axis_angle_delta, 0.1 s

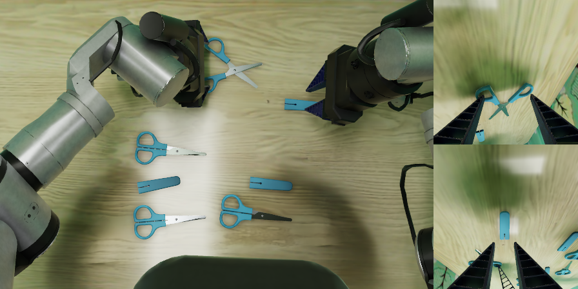R 434 -157 45, 2 34 -94, -100 5 0, 31. L 495 23 25, 28 -24 -93, 96 5 28, 73. Camera 137 -8 1136, 19 1 -98, 3 -100 0

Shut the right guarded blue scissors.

right position: 0.0 0.0 0.0; rotation: 0.41 -0.15 0.90 0.1; gripper: 3.2
left position: -3.3 1.4 -0.2; rotation: -0.08 0.80 -0.59 4.2; gripper: 7.3
